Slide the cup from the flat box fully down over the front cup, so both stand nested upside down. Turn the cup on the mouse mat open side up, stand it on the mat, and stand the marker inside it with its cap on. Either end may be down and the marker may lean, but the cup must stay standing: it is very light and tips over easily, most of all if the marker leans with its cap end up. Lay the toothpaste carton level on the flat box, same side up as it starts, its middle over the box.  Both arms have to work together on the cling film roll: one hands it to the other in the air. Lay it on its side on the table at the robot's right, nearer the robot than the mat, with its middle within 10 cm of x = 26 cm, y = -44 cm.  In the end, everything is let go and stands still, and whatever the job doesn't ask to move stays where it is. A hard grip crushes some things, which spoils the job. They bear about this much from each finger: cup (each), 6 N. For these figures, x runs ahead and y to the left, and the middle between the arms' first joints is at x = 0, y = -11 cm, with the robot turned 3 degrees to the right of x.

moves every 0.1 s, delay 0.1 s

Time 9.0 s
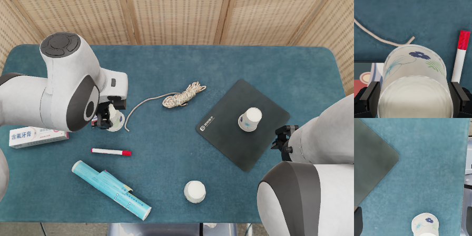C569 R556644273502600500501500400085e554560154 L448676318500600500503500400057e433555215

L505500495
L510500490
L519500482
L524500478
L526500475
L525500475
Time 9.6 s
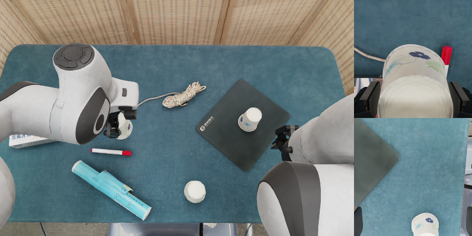C569 R556644273502600500501500400085e554560154 L457676310500600499503499400057e434554210

L524500476
L525500477
L525500477
L525500476
L525501476
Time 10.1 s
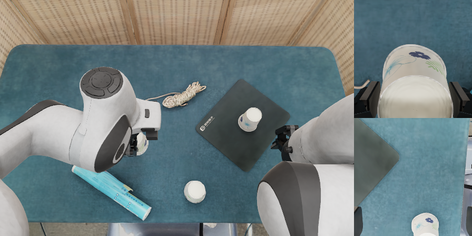C569 R556644273502600500501500400085e554560154 L470676297500600499503499400057e435553202

L525501476
L525500477
L524499477
L525500477
L525500476
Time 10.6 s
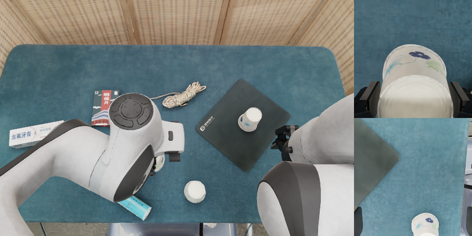C569 R556644273502600500501500400085e554560154 L483676284500600499503499400057e436552195

L526500476
L525500476
L514500486
L512500489
L513500489
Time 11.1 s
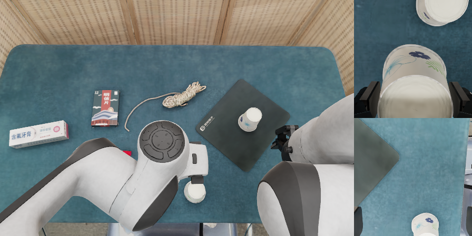C569 R556644273502600500501500400085e554560154 L494676274500600499503499400057e436552190

L518500484
L510499491
L505499495
L505500495
L509500492
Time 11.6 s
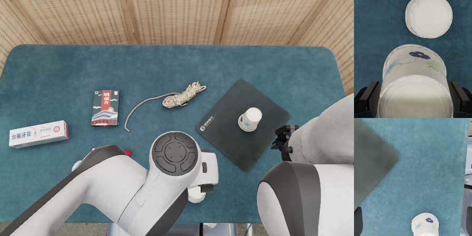C569 R556644273502600500501500400085e554560154 L499676269500600500503500400057e436552189

L507500493
L505500495
L505500495
L506500495
L506500495
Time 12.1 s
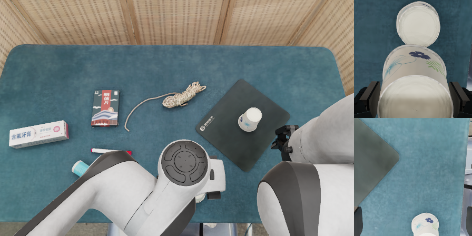C569 R556644273502600500501500400085e554560154 L503676265500600499503499400057e437552188

L504499498
hold
hold
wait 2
L505502501
L511503500
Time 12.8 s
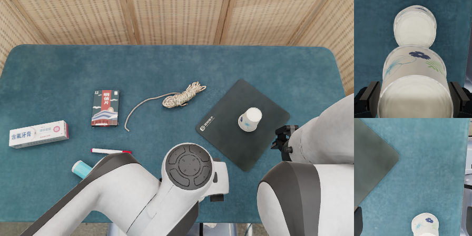C569 R556644273502600500501500400085e554560154 L504676264500600500503500400057e437552188

L519506500
L523508501
L521512502
L517516502
L508524501
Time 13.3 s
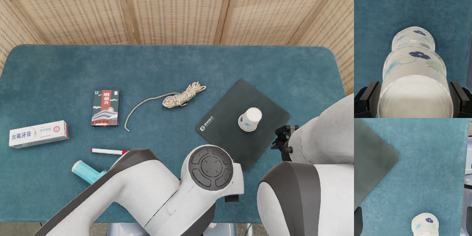C569 R556644273502600500501500400085e554560154 L513680264500600499503499400057e441553196

L503530501
L500532501
L501527502
L501520501
L501510501
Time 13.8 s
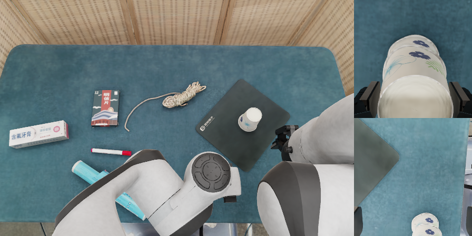C569 R556644273502600500501500400085e554560154 L514693264500600499503499400057e446555208

L501509500
L500509501
L500512500
L500510501
L501508501
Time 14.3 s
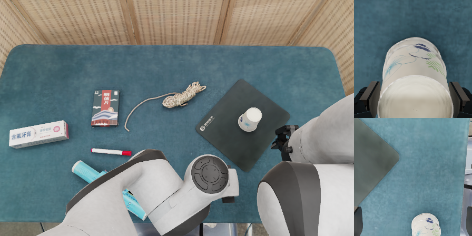C569 R556644273502600500501500400085e554560154 L514698264500600499503499400057e447556212

L501508501
L501509501
L501507501
L501503500
hold
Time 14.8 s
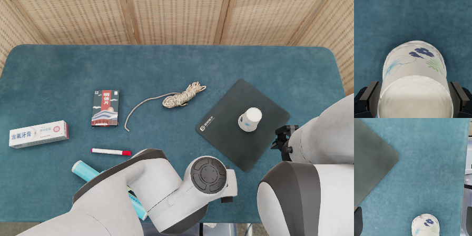C569 R556644273502600500501500400085e554560154 L514701264500600499503499400057e448557216

hold
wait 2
L501500500500500500528
L500500500500500500528
L500500500500500500524
L500500500500500500516
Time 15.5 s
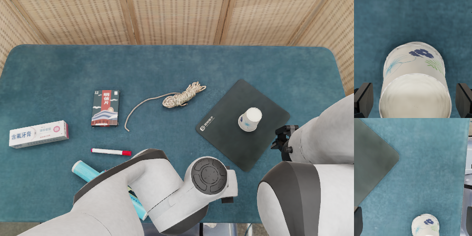C569 R556644273502600500501500400085e554560154 L514701264500600499503500400074e448557216

L500500500500500500507
hold
hold
L500494500
L500487500
L497478500
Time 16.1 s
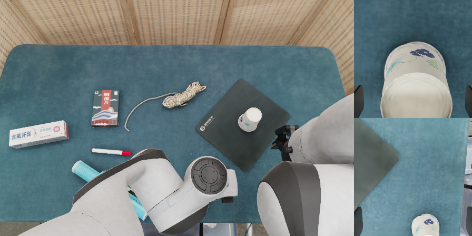C569 R556644273502600500501500400085e554560154 L514700264500600500503500400085e448557214

L493473500500502500500
L481482502500504500500
L471493503499505500500
L465502504499505500500
L466502505500505499500
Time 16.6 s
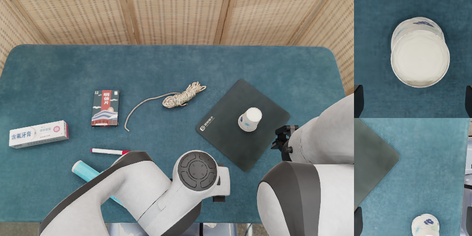C569 R556644273502600500501500400085e554560154 L506692266499600500497500400085e443554203

L467500504500506499500
L466500504500506500500
L465500506500506500500
L466501506500506500500
L466501505500506499500
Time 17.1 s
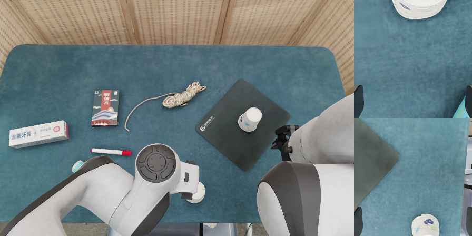C569 R556644273502600500501500400085e554560154 L488693269499600500486500401085e439553198

L466501505500506499500
L465500505500506500500
L466500504500506500500
L466500505500506500500
L465501505500506500500
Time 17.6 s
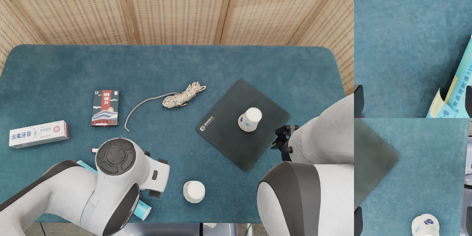C569 R556644273502600500501500400085e554560154 L471693272500600499476499403085e435552194

L465501506500506500500
L466501506501506500500
L465500505501506500500
L465501505500506500500
L465501505500506500500
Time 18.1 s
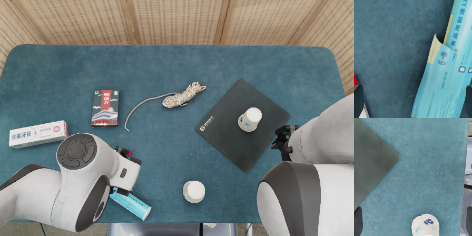C569 R556644273502600500501500400085e554560154 L453694275500600500465500406085e432552192

L466500506500506500500
L465501505500506500500
L465501505500506500500
L479501503500503500500
L483501503500503500500
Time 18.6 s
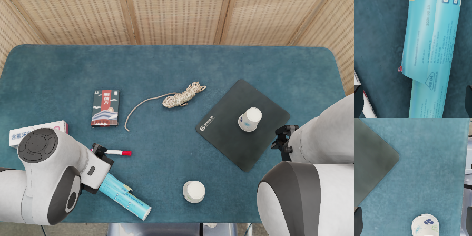C569 R556644273502600500501500400085e554560154 L436694277500600500456500410085e429552193

L484501504500504500500
L477501504500503500500
L485501502
L492500502500502500500
L492500502500503500500
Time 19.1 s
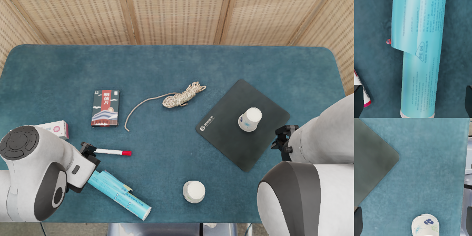C569 R556644273502600500501500400085e554560154 L428694279500600500452500412085e428552194

L488501502
L489501501
L492501502500502500500
L493500502
L492501502
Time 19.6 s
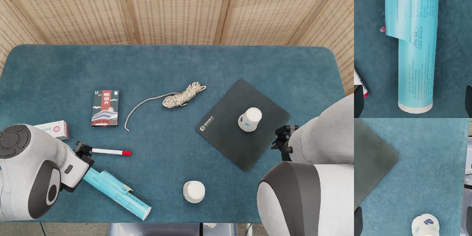C569 R556644273502600500501500400085e554560154 L424694280500600500449500414085e427552195

L492500502500501500500
L495500501
L498500500
hold
hold
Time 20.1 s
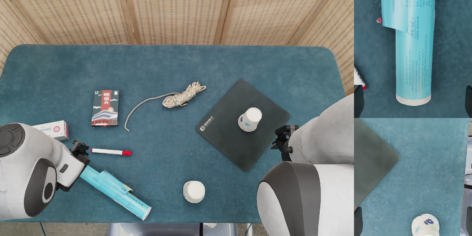C569 R556644273502600500501500400085e554560154 L422694280500600500448500415085e427552196

L500505500500501500481
L500509499500501500481
L502519500500500500484
L503525499500500500494
L503527500
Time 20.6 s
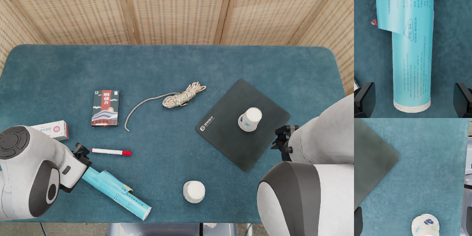C569 R556644273502600500501500400085e554560154 L422699280500600500447500415066e427552201

L503523500
L502517501
L502508501
L501507501
L501507501
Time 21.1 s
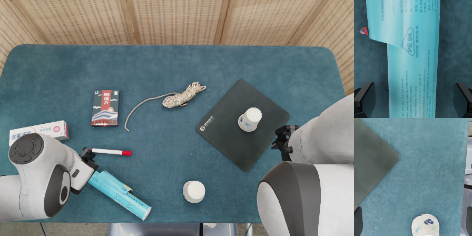C569 R556644273502600500501500400085e554560154 L423708279500600500447500415066e428554214

L501510500
L502509501
L501507501
L501507501
L501507501
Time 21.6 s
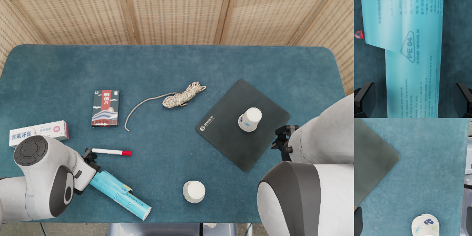C569 R556644273502600500501500400085e554560154 L423712279500600500447500415066e428556218

L501504501500500500460
L501501501500500500460
L500500501500500500460
L500500501500500500460
L500500501500500500460
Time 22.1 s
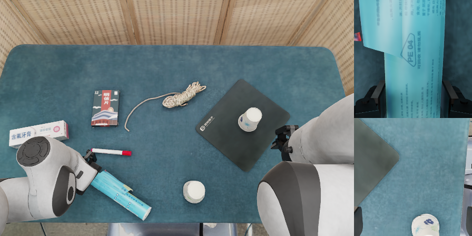C569 R556644273502600500501500400085e554560154 L423714279500600500447500415043e429557221

L500500500500500500460
L500500500500500500460
L500500500500500500460
R498501501 L499494502
R497502501 L499488503
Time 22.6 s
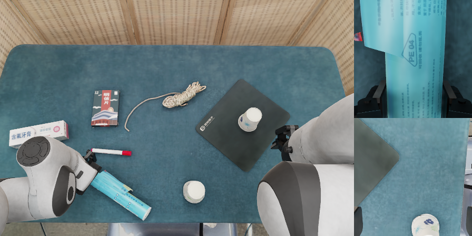C569 R556644273502600500501500400085e554560155 L423714279500600500447500415041e428556219

R492505503 L497476505
R487507505 L497468506
R484509507 L497467511500497500490
R483510507 L498469514500494500490
R483510507 L500473517499493500490
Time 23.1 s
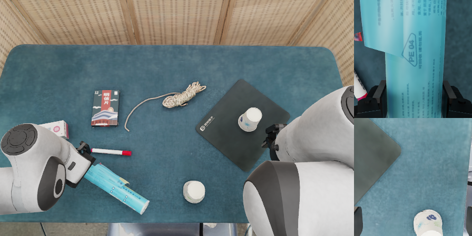C569 R551647275502600500501500400085e554559157 L422701284500600500450500414041e427553207

R483510507 L501473518499493500490
R483509507500499501500 L503473518500492500490
R483509508 L504475516500492500490
R483509508 L509480510499492500490
R483510507 L513482508499492500490
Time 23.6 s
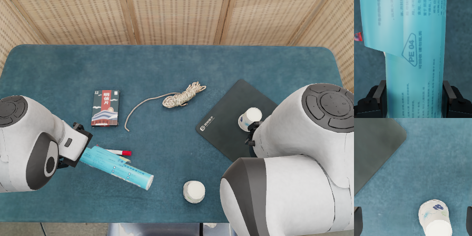C569 R543652278501600500502500400085e554557163 L423688293500600500462500407041e428552201

R483510507 L520487504500492500490
R483509507 L523489501500492500490
R483509508 L528494495500492500490
R483509507 L531496493500492499490
R483509507 L533498491500492499490
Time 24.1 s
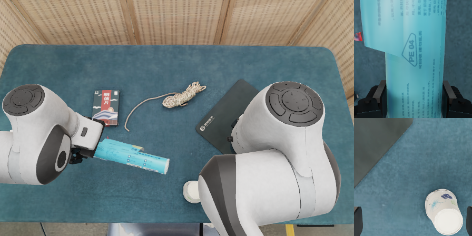C569 R535657281501600500502500400085e553555170 L435683294500600500477499403041e429552198

R483509507 L533499490500492500490
R482509508500499501500 L532499491500492500490
R483510507 L533498490500492500490
R484509507 L530498491500492500490
R487507505 L525498493501494500490
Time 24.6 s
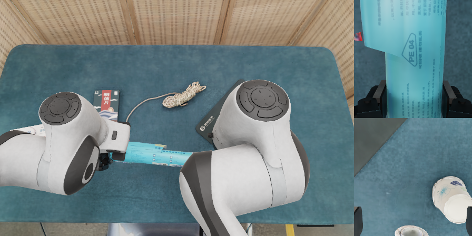C569 R527662285501600500503500400085e552553177 L452682290500600499491499400041e432552196

R489505505 L520499494501495500490
R494503503 L509500497500497500490
R494503503 L508499497500498500490
R494503502 L509499498500497499490
R493503502 L512499497
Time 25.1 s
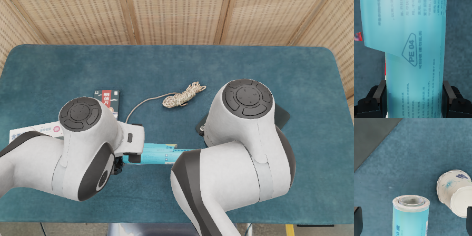C569 R523664286501600500503500400085e551553181 L459682287500600500498500400041e433552194

R495503502 L510499497500498500490
R495502503 L507499498
R495502502 L507499498500498500490
R495502502 L507499498
R496502502 L507499498500498500490
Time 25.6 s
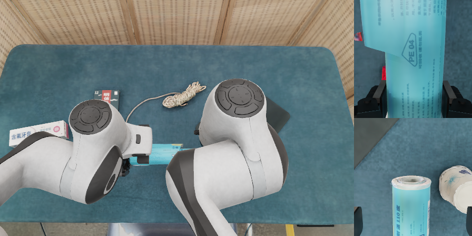C569 R521665287501600500503500400085e551552183 L464682286500600500501500400041e434552194

R497502502 L504499499
R498501501
hold
hold
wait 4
R498507500500500500481
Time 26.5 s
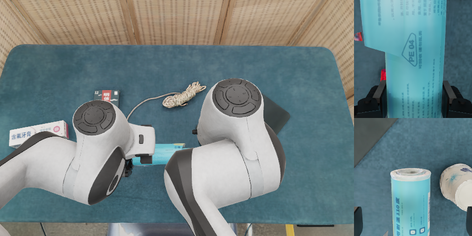C569 R520665287500600500503500400085e551552184 L465682286500600500503500400041e434552194

R496513500500500500481
R494523501500500500485
R494524501500500500494
R495522501
R498511501
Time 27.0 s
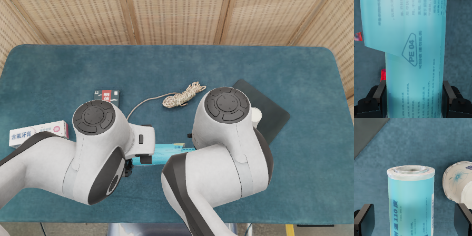C569 R517674287500600499503499400066e550552190 L465682286500600500503500400041e434552194

R499508501
R499508501
R498512500
R499510501
R499507501
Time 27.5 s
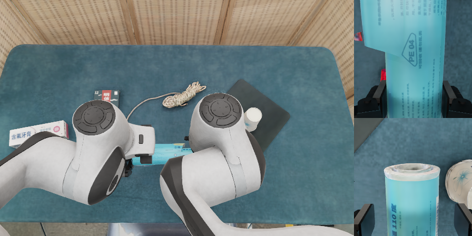C569 R516679288500600499503499400066e549552194 L465682286500600500503500400041e434552194

R499506501
R499508500
R500508500
R500504500501500500460
R500501501501500500460
